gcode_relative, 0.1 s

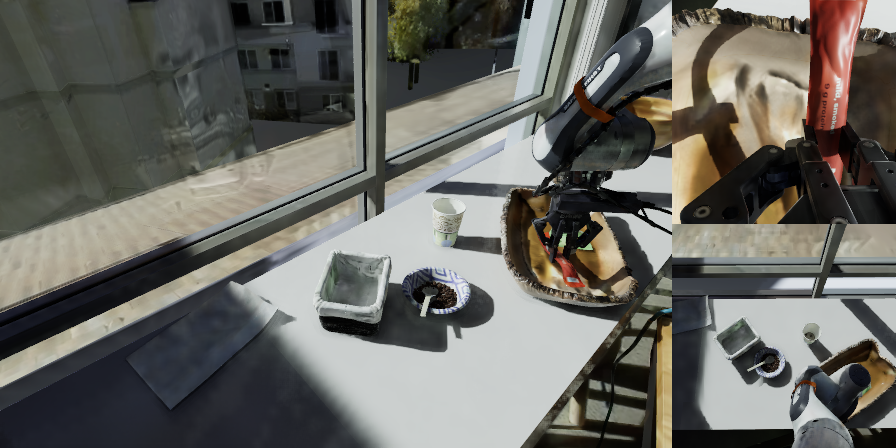R 317 -249 87, -8 17 -98, 92 40 -1, 21. Camera 318 566 648, 50 -66 -55, -82 -57 -5

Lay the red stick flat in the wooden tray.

G91 G1 X7.4 Y-13.2 Z-2.3 A-1.3 B-0.6 C-1.0 S0.0
